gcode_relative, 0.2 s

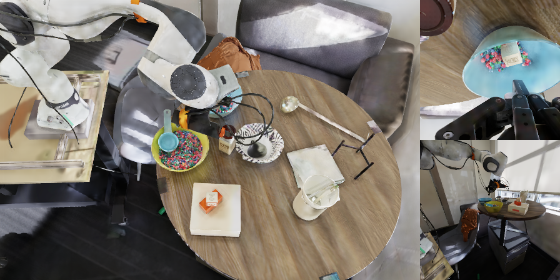R 613 -218 131, 18 55 -81, -92 38 5, 0. Camera 584 -793 840, 2 51 -86, 100 -3 0

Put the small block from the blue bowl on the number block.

G91 G1 X0.3 Y1.1 Z-1.9 A-0.4 B0.1 C0.5 S40.0
